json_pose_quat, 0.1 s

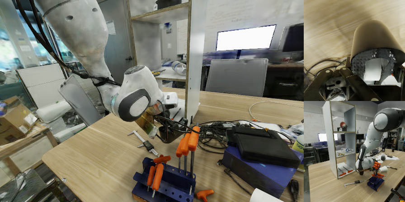R 620 -71 102, 37 -17 -91, 41 91 0, 61. Camera 204 -277 479, 73 53 -42, 55 -83 -8
{"arm": {"position": [0.620, -0.071, 0.102], "rotation": [0.205, 0.202, 0.957, -0.045], "gripper": 0.061}}

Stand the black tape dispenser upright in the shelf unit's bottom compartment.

{"arm": {"position": [0.663, -0.032, 0.103], "rotation": [0.247, 0.119, 0.961, -0.029], "gripper": 0.021}}
